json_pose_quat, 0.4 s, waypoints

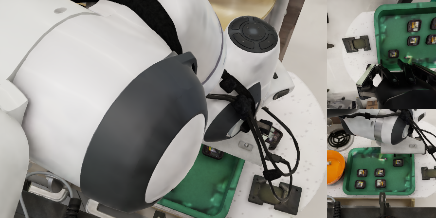R 600 -162 44, 3 -1 -100, 1 100 -1, 58. Camera 153 -209 954, 44 18 -88, 38 -93 0
{"arm": {"position": [0.600, -0.162, 0.044], "rotation": [0.013, 0.003, 1.000, -0.003], "gripper": 0.058}}

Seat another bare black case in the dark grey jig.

{"arm": {"position": [0.647, -0.233, 0.072], "rotation": [-0.001, 0.122, 0.993, 0.001]}}
